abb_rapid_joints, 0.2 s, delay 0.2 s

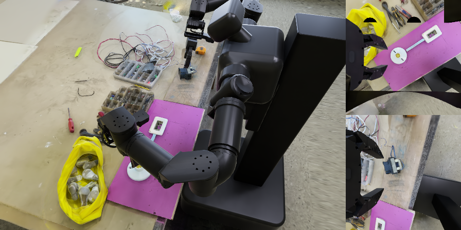R joints -104 -94 111 -124 44 -63 49, 286 -314 126, 16 15 -98, -23 97 11, 107. L joints 61 87 60 -116 -4 -8 -87, 330 403 169, 0 0 -100, -83 55 0, 62. Camera 30 816 995, 19 -63 -75, -96 -29 0
T_ROB_R: MoveAbsJ [-103.5,-93.6,110.5,-124.4,43.6,-63.3,48.6], vmax, fine, tool0;
T_ROB_R: g_MoveTo 107.1;
T_ROB_L: MoveAbsJ [60.8,87.1,59.7,-116.3,-3.9,-8.2,-87.5], vmax, fine, tool0;
T_ROB_L: g_MoveTo 62.1;

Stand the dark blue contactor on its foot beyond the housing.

T_ROB_R: MoveAbsJ [-101.9,-99.6,105.7,-129.5,54.8,-69.6,41.2], vmax, fine, tool0;
T_ROB_R: g_MoveTo 105.9;
T_ROB_L: g_MoveTo 62.2;
